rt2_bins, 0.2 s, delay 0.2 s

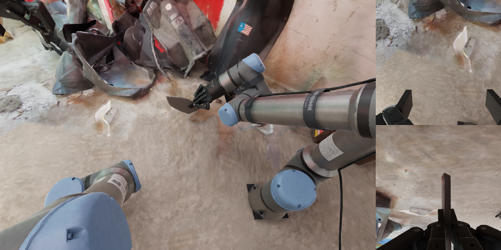R 381 -47 178, 0 71 -71, -100 -7 -7, 7. L 324 388 513, 25 27 -93, 10 -96 -25, 87. Camera -110 6 749, 56 -5 -83, -4 -100 3

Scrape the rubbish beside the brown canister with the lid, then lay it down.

0 153 68 115 104 148 71 255 128 128 128 128 128 128 0
